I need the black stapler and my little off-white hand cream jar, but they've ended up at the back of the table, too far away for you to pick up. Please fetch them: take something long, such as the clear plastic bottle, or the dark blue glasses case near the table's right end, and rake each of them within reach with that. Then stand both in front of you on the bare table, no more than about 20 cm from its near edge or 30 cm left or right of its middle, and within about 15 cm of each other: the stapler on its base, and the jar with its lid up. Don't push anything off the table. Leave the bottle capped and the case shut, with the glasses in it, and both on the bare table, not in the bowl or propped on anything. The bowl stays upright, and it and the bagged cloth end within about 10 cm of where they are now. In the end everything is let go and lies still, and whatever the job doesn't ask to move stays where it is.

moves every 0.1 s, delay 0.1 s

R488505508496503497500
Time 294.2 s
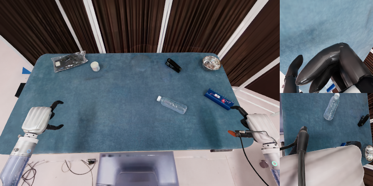C562 R608638289458579546506453588095e623566215 L412646296543580541499455589095e386572223

R477510515492506494500
R469510520491507496500
R471511520491508496500
R469511519491508496500
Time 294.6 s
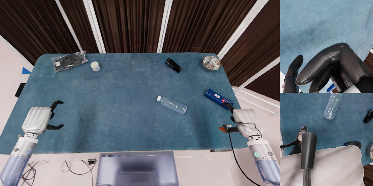C562 R599642295471587540509461591095e623566220 L412646296543580541499455589095e386572223

R468512519491508496500
R469512520491508496500
R469511520492508497500
R469511519492508496494
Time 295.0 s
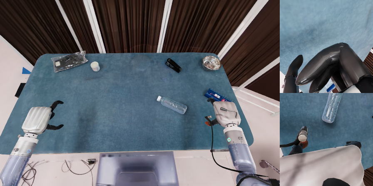C562 R588647302484594531516471594095e619575230 L412646296543580541499455589095e386572223

R468512519491508496494
R467512519491508496500
R468512520491508495500
R468512519491508495500
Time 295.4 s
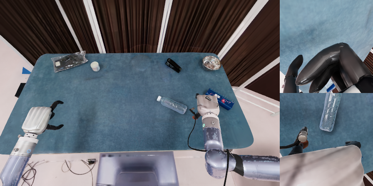C562 R576652310496598520524481595092e606588246 L412646296543580541499455589095e386572223

R468511519491508495500
R469512518491508494500
R468512518491508494500
R469511516492507495500
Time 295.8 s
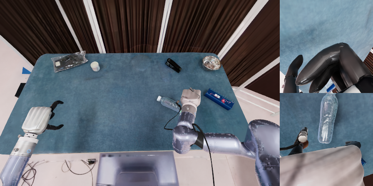C562 R564656317507599508534490594092e586595260 L412646296543580541499455589095e386572223

R473509514493506496500
R478508511494504497500
R486504506497502499500
R489504504498502499495
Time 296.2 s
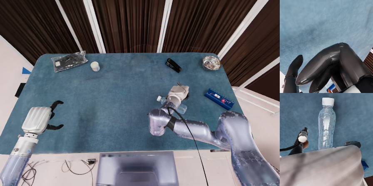C562 R555660323514599498541496591092e568596266 L412646296543580541499455589095e386572223

R491504505497502498495
R488504505497501498500e478492507
R490503505498502499500e481491507
R492503504498501499500
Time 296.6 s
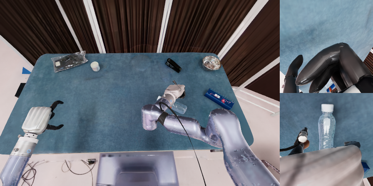C562 R552661324516599494544498590087e560595267 L412646296543580541499455589095e386572223

R493503503498501499500
R492504503497501499500
R492503504498501499500
R494502502
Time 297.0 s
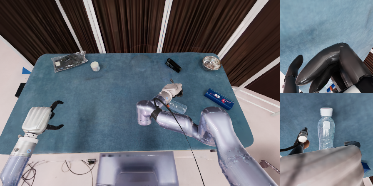C562 R550662326518598491546499589087e555593268 L412646296543580541499455589095e386572223

R496502500e494494503
Re497494503
hold
hold
